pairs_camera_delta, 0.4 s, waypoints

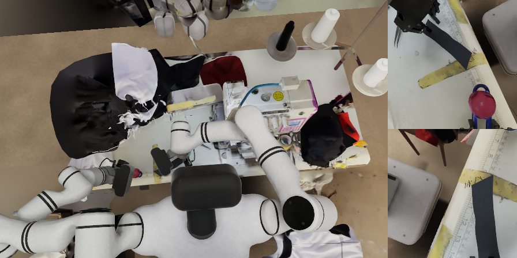R -36 120 1212, 1 32 95, -49 -83 28, 21. L -249 154 1160, 23 4 97, -25 97 2, 25. Camera 1200, -1 -32 -95

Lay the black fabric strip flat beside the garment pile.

R: position x=+0 y=+0 z=-2 rotation rx=+0.0 ry=+0.0 rz=+0.0 grip=-21 | L: position x=+0 y=+1 z=+0 rotation rx=+0.0 ry=+0.1 rz=+0.1 grip=-25
